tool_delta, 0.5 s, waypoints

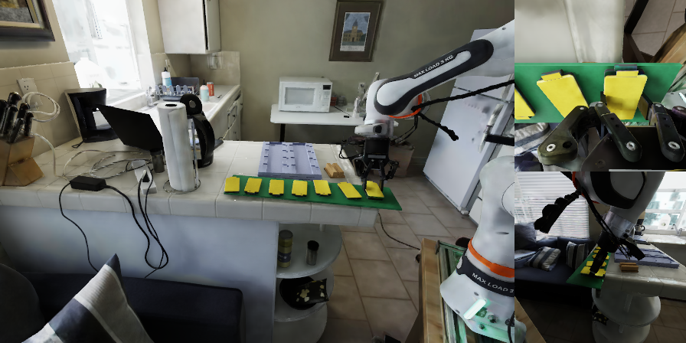R 388 427 731, -5 92 -39, 99 -2 -16, 48. Camera 460, 0 45 89, 100 -1 0

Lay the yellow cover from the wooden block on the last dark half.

R499499500499501500514
